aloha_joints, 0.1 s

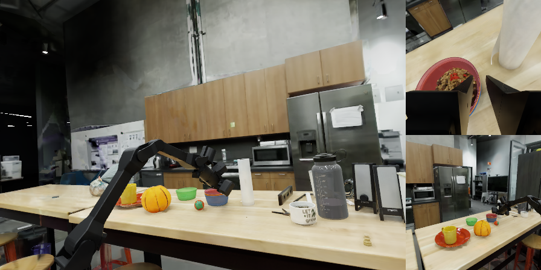R joints -14 130 105 -14 0 18, 605 -150 72, 76 -19 -63, -42 -87 -24, 19. Camera -308 -549 285, 88 47 5, 47 -88 -10
[-0.241, 2.267, 1.832, -0.244, 0.006, 0.317, 0.22]

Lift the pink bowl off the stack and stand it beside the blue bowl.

[-0.241, 2.268, 1.835, -0.248, 0.006, 0.318, 0.00]
